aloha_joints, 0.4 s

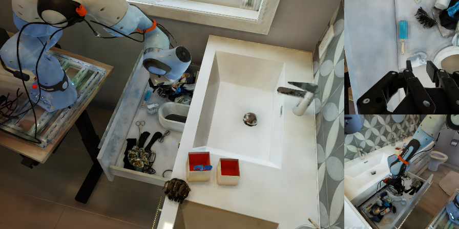R joints -5 28 26 -128 0 133 107, 401 209 -106, -39 10 -92, 92 9 -38, 33. Camera 790 -544 930, -22 52 -82, 92 39 0
[-0.080, 0.482, 0.446, -2.234, 0.002, 2.323, 1.862, 0.38]

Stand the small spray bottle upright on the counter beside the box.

[-0.090, 0.679, 0.491, -2.290, 0.105, 2.530, 1.811, 0.39]
